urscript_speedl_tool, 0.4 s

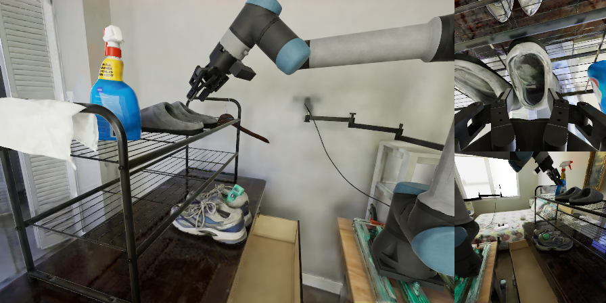R -86 16 668, -58 75 30, -50 -4 -86, 47. Camera 447, 1 26 96, 100 -5 0

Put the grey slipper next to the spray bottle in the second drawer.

speedl(in_tool([-0.049, 0.039, 0.000, 0.03, -0.01, -0.01]), a=5)
rq_move(115)
